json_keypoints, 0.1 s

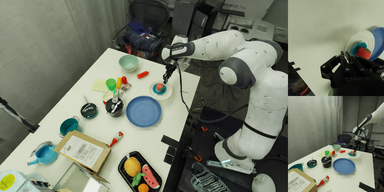R 520 -282 93, 6 28 -96, 15 95 28, 15. Camera 349 433 955, 25 -51 -83, -90 -44 0
{"arm": {"points": [513.3, -315.2, 207.7, 517.9, -298.6, 87.6, 523.0, -265.1, 97.7]}}

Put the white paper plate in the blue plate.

{"arm": {"points": [519.5, -276.4, 210.3, 523.6, -255.1, 91.9, 527.1, -236.1, 97.1]}}
